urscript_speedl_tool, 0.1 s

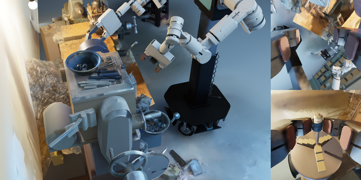R -329 1279 1904, -67 40 -62, 45 89 9, 26. L 92 1236 1605, -20 79 59, -73 -52 45, 101. Base. Head 0 35. Camera 2258, 0 67 74, 100 0 0

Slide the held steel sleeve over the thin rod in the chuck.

speedl(in_tool([-0.016, 0.000, 0.004, 0.00, 0.00, 0.00]), a=5) # right
rq_move(189) # right
speedl(in_tool([0.000, 0.000, 0.000, 0.00, 0.00, 0.00]), a=5) # left
rq_move(2) # left
set_base([0.000, 0.000, 0.00])
set_head([0.00, 0.00])
